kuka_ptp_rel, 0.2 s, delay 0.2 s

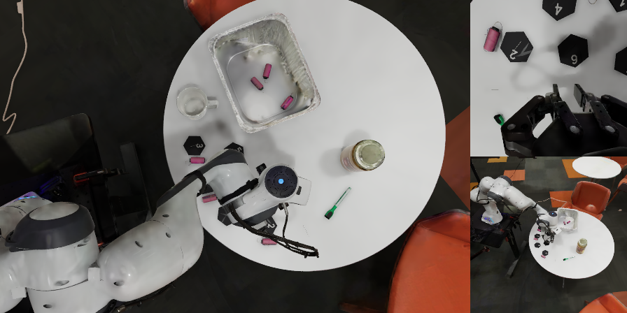R joints -30 50 25 -96 -33 140 -1, 664 -88 82, 1 -3 -100, -23 97 -3, 32. Camera 564 -71 1207, 2 9 -100, 96 -28 0

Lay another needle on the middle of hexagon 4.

PTP_REL {A1 0.83, A2 4.29, A3 0.32, A4 8.44, A5 -0.16, A6 -3.78, A7 -5.46}
GRIP(31.6)
